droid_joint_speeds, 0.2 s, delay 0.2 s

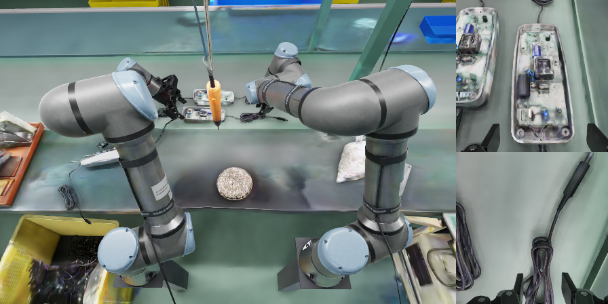R joints -68 -122 -95 -51 104 100, 628 -128 41, -5 24 -97, -98 -21 0, 42. L joints -73 -122 -99 -62 57 111, 626 208 38, -1 -57 -82, -100 0 1, 88. Camera -139 -12 983, 50 2 -86, 1 -100 -2

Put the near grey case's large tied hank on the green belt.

[-0.05, 0.09, 0.07, -0.18, 0.00, -0.05, 0.52, 0.15, 0.20, 0.17, -0.33, 0.46, 0.49, 0.48]
